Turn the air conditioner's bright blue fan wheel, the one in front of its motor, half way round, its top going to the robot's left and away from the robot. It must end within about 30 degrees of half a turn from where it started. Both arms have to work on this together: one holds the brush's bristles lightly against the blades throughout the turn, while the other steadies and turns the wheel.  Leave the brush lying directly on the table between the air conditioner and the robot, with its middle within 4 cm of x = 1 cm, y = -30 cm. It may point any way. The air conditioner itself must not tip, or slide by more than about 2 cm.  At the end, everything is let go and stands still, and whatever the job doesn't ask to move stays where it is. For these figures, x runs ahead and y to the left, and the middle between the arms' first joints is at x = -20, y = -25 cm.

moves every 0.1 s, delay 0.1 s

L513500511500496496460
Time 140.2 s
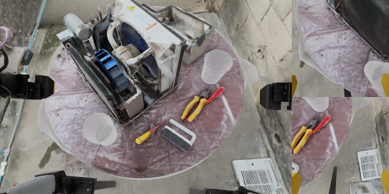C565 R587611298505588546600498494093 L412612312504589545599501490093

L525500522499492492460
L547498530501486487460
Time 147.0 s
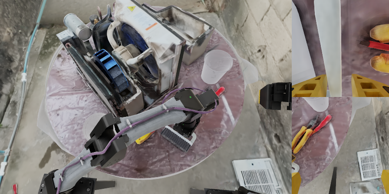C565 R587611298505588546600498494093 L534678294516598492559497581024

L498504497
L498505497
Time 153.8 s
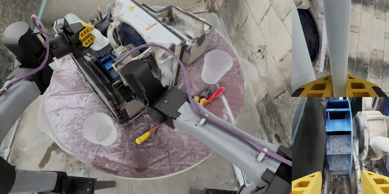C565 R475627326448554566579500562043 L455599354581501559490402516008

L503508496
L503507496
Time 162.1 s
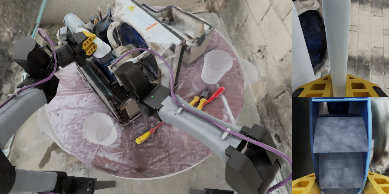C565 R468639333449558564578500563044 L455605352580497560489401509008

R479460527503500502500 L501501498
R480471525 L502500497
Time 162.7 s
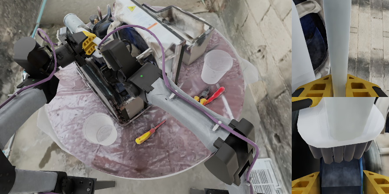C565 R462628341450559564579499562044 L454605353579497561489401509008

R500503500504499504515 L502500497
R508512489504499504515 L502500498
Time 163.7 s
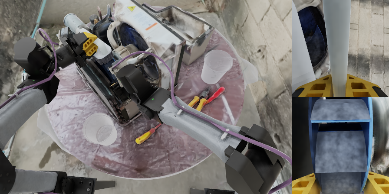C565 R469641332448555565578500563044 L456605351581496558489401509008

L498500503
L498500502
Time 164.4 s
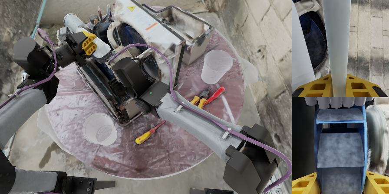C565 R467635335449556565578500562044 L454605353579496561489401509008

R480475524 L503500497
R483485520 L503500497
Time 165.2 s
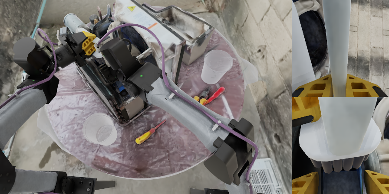C565 R462628341449556565578499562054 L455605352580496560489401508008

R543496447508499507500
R552492436513500511500 L498492503
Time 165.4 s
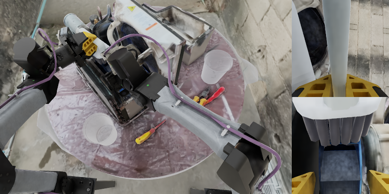C565 R468632334449556565578499562059 L455605352581496559489401508008

R550488434517500514500 L497483504
R541498442517500514500 L497472505
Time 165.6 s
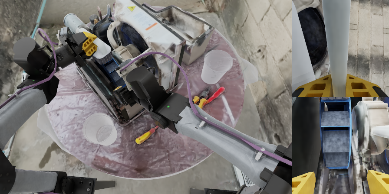C565 R479632322446551568578499562059 L455605352581497559489401509008

R534508452514500512500 L496462505
R517506476510501509500 L495463504504498500492
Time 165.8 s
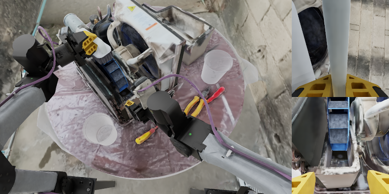C565 R487632310443541571578499563059 L455605352582500558489402514008

R505502492506501505500 L495464503508497500492
R496496503503501503500 L495468502510497500492
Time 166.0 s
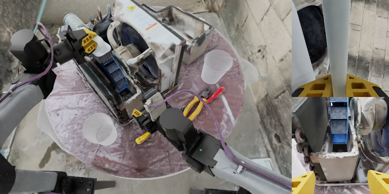C565 R491634305441535573578500563059 L456604353582502557490402518008

R496500502 L495467502511497500492
R497506501 L495465502513497500492
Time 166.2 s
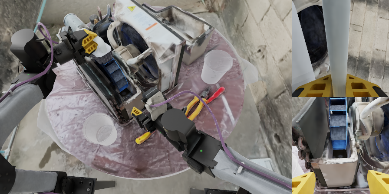C565 R490631306441531574578500562059 L456605353582503557490403520008

R498509500 L496464502513497500492
R498509500 L496467501513497500492
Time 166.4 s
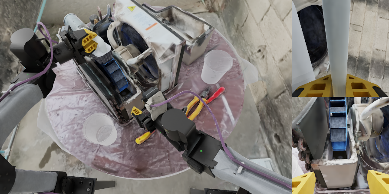C565 R490631306441531574578500562059 L456603353582503557490402519008

R498508500 L496474501511497500492
R498508500 L497482500508498500492
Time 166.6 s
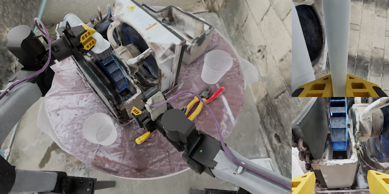C565 R490631306441531574578500562059 L456600353582500557490402516009

R498508501 L497486499506498500492
R499507501 L497490499504498500492
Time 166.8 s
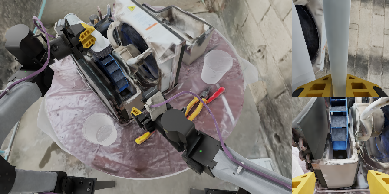C565 R490632306441531574578500562059 L456598353582499557490401512009

R500504500 L497493499503498500492
L498496500
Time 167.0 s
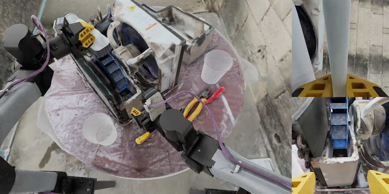C565 R490633306441532574578500562059 L456597353582497557490401510009

L498499500
L498501501
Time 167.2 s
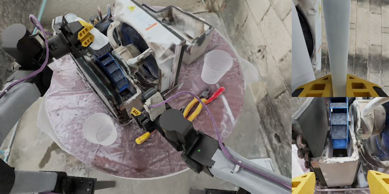C565 R490633306441532574578500562059 L455595353581496558490401508009

L499502501
L499502501
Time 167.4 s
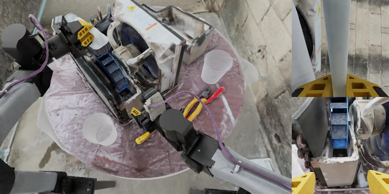C565 R490633306441532574578500562059 L455595353581496558489401508009

L500502500
L500502500
L500502500
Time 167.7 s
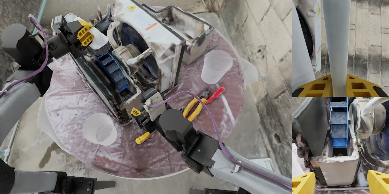C565 R490634306441533574578500562059 L455595353581496558489401508009

L500502500
R499498501 L500502500
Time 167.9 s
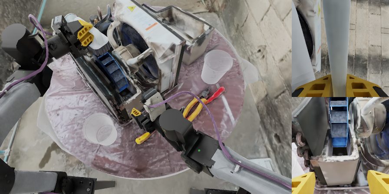C565 R490634306441533574578500562059 L455595353581496558489401508009

R499498501 L500502500
R500498500 L500502500
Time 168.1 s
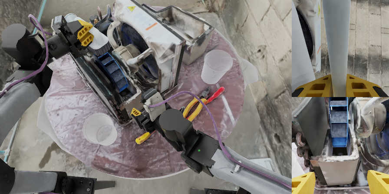C565 R490633306441533574578500562059 L455595353581496558489401508009

L500502500
L500502500
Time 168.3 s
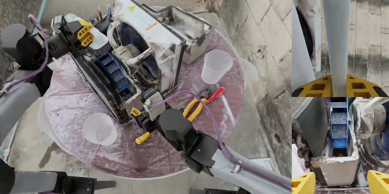C565 R490633306441533574578500562059 L455595353581496558489401508009

L500502500
R516498499499503498500 L505502497492501502492
R532496498497506496500 L509502494486501505492
R555490503498512497500 L525497478485504512492
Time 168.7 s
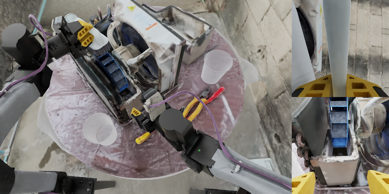C565 R491633306442534574578499562059 L455596353581499559490401511009

R572485508499517498500 L540492463487507518492
R582491512498521498500 L553500446489513524492
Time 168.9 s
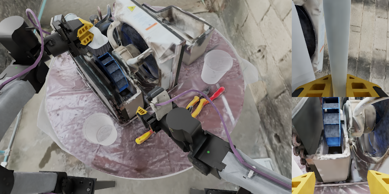C565 R498629306445534577581499558059 L457593351581506559495401516009

R582501511496521497500 L556511438490516529492
R581509509495521497500 L550529438491517532492
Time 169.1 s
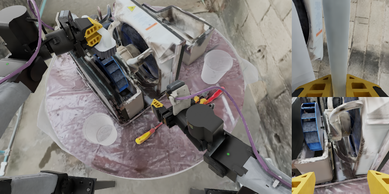C565 R511624309454531583588500548059 L467588342584515552507402516009

R580512507494520497500 L545541440491519534492
R578511504494520498500 L538548442492520534492
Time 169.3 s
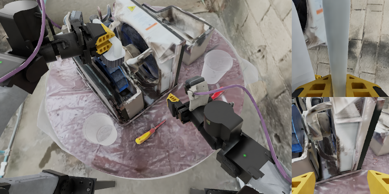C565 R524622312465532588593499537059 L476588332586527544523404515009

R575509502494518499500 L533549445493522534492
R571508500494517500500 L529554451493523534492
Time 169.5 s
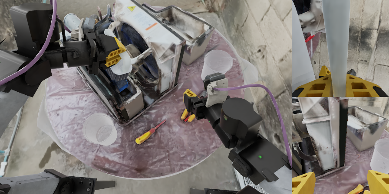C565 R538621314477532592597499524059 L483591322585540535538408512009

R569507499494515500500 L528560456492523534492
R564503496495514500500 L525564457492524534492
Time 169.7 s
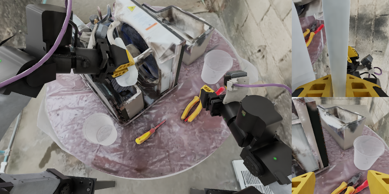C565 R551620315489533594599500511059 L488594315582552526552415506009

R561497495497513500500 L522563457493524533492
R552491492499511500500 L518561458493525532492
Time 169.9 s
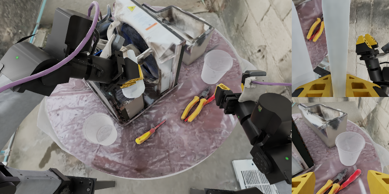C565 R563621315500536593600501499059 L493602308575564515565424500009

R545485490501510499500 L515560460494525532492
R534483489503508499500 L513562461494525533492
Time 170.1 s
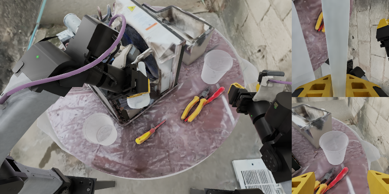C565 R573620314509537593599501490059 L497608302567574506574434491009

R528483488505507498500 L511564461494526534492
R515487491504503498500 L509566461494526535492
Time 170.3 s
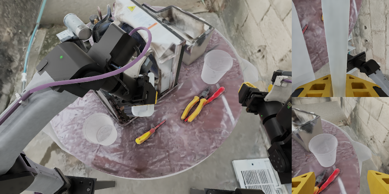C565 R580618312516535592598501483059 L500615296557582498581444481009

R506492495 L506567462494526535492
R499496498 L505570463495526535492
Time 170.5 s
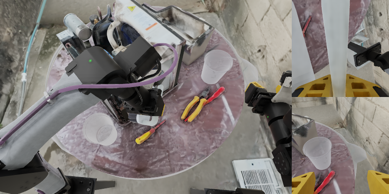C565 R583616311519533592598501479059 L503623291544590491584456469009

R499497498 L504572464495526535492
R499497498 L507576467497525533492
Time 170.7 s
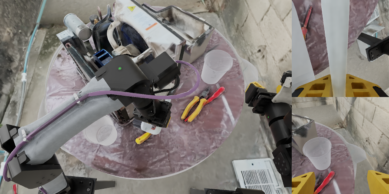C565 R583616311519533592598500479059 L506632286530595487585468458009

R499497498 L510580469498524531492
R498497498 L508578473497520526492
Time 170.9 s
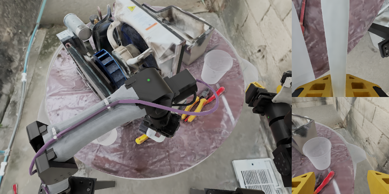C565 R583616311519533592598500480059 L510642281516597484581478446009

R498497499 L507574476497516522492
R499498499 L502562482497510516492
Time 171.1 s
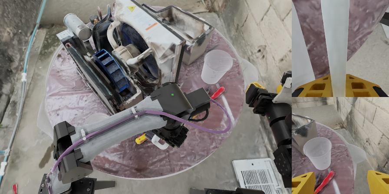C565 R583616311518533593598500481059 L514652277504598483577486437009

L499554485496507512492
L493549489496503511492
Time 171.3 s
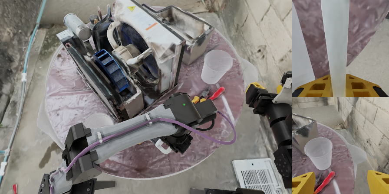C565 R582615311518532593598500482059 L516659275501599484573488433009

L489549489495502512492
L488548490495501512492
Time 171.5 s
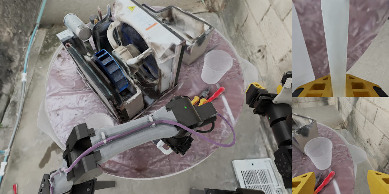C565 R582616311517532593598499482059 L517662275501599484572488432009

L488547491495501511492
L489542491496500510492
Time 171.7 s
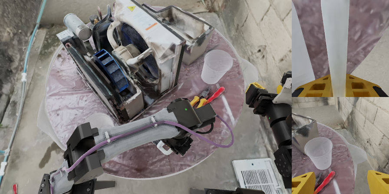C565 R582616311517533593598499482059 L517666275500599484572488432009

L489539491496500510492
L489535490496500510492
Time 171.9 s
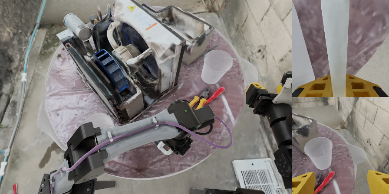C565 R582616311517533593598499482059 L518669275501599484572488431009

L488533491495500511492
L485531489495500512492
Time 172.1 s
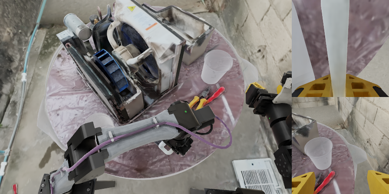C565 R582616311517532593598499482059 L519670276503599485572487431009

L484529489495500512492
L483527488495500512492
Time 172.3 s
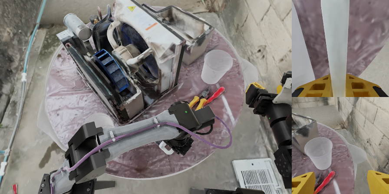C565 R582615311517532593598499482059 L520670276503599485572487431009

L482527488495500513492
L481527487494500513492
